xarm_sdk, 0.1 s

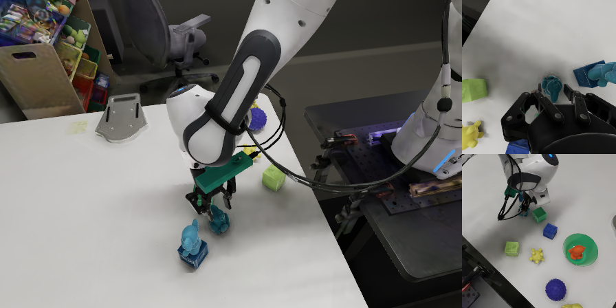R 560 6 61, -15 33 -93, 90 43 1, 57. Camera 611 400 726, -14 -66 -74, -98 21 0
arm.set_servo_cartesian([560.0, 6.1, 61.4, 179.3, -21.3, 115.6])
arm.set_gripper_position(549)

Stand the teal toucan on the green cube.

arm.set_servo_cartesian([563.0, 7.9, 50.5, 178.7, -20.1, 115.8])
arm.set_gripper_position(551)
